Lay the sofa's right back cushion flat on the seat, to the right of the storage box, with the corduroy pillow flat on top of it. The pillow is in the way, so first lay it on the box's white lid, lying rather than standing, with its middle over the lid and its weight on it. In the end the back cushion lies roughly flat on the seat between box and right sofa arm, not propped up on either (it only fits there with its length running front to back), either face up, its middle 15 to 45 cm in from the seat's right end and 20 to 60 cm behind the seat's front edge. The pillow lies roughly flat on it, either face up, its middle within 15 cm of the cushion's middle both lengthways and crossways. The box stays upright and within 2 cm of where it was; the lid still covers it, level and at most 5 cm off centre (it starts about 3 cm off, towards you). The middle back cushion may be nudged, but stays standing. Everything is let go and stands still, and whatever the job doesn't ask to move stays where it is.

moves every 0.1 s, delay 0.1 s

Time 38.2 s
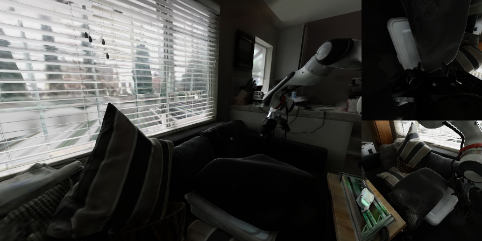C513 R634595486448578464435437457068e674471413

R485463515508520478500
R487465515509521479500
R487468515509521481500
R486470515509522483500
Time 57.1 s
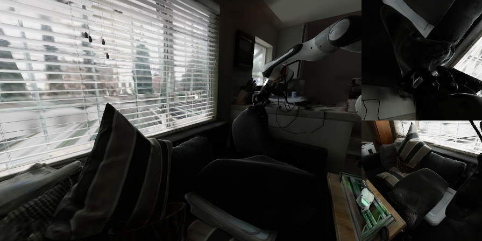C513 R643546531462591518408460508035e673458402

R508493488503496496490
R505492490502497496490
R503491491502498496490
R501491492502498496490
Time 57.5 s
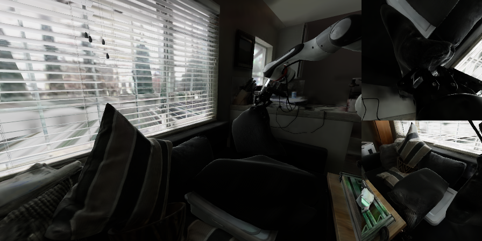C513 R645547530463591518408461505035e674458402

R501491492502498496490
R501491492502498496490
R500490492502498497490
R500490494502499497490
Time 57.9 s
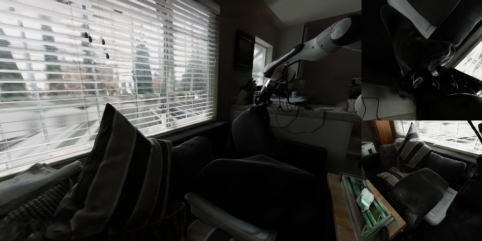C513 R645547529463591518408462504035e674457401

R500490495
R500493497
R499496499
hold
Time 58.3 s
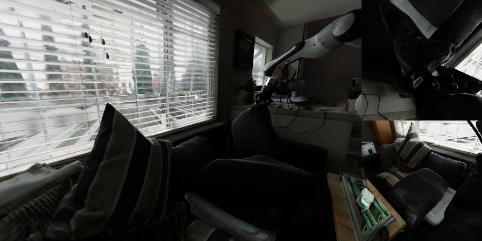C513 R645544528466592519407465502034e673455399

R499502502
R499503503
R499503503
R499502503
R499502503
R499502503
R499502503
R499502503
R513505499499496502490
R527508496498492503490
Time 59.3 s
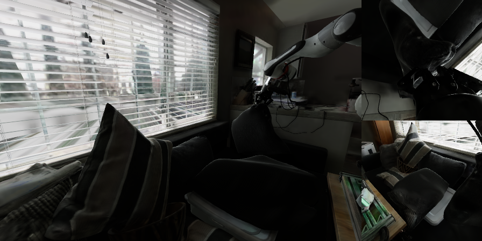C513 R645544527466592520406465502034e673455398

R540511492498487504490
R537511493498488504490
R538513492498488505490
R537515492497487506490
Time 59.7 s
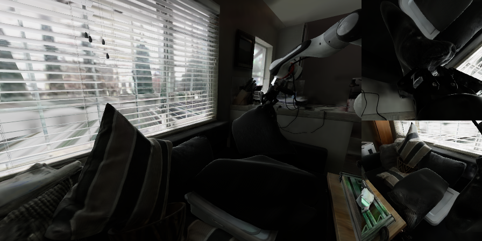C513 R656545525463592516407464494034e677455398

R538517490497485506490
R528515494497487506490
R528515494497486505490
R528516493496485505490
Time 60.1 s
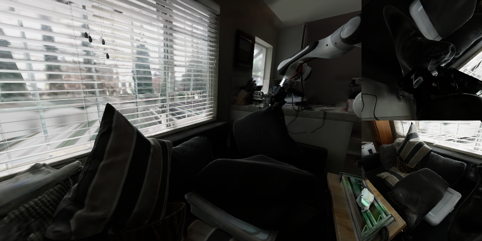C513 R669547521460591510409462484034e683458399

R532517491495482504490
R523515493496485503490
R526515492496484502490
R528516490495482500490
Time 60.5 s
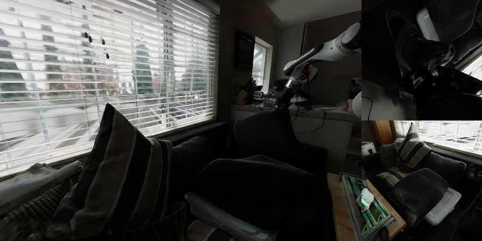C513 R679550519458591503412460475034e688462401

R531517487494480499490
R535518485493477497490
R537518484492475496490
R531516485492473494490
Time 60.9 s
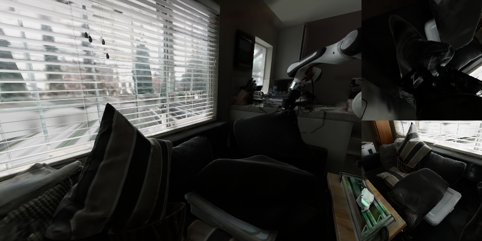C513 R690555516463592493415463462034e692468404

R523512486493472492490
R513508488494471490490
R506505490494470489490
R501503489495470488490
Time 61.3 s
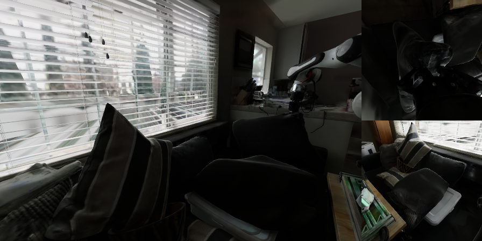C513 R701559513475595483422470445034e693473408

R500504488495470487490
R500506484496470487490
R501507481496470486490
R501508478498470485490
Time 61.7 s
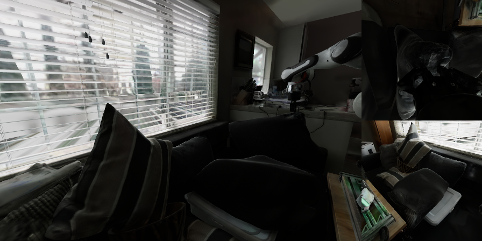C513 R704560513494598480433481429035e689473410

R501508475499470484490
R501509472500470483490
R501509469501471482490
R503510466502471481490
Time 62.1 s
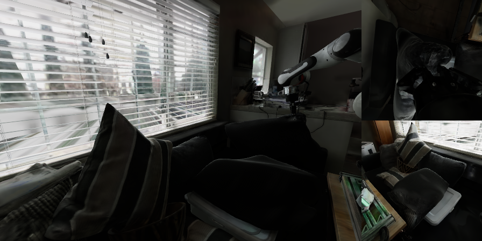C513 R706562513513598485447494415035e686467406

R504511464502472481490
R506514460504474480490
R508517456505477480490
R510523450507481479490
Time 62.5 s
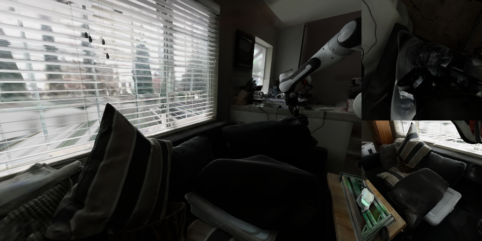C513 R708566510533594499467510406036e682458400

R512527446510485480490
R513529443512488481490
R512529443513491483490
R509520451510493487490
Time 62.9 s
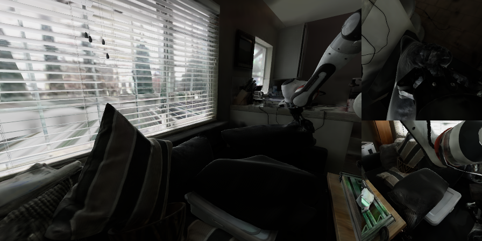C513 R713575501550585517482529406036e680453394

R508518454510496490490
R509516456510497490490
R510516458511498491490
R510519456510500493490
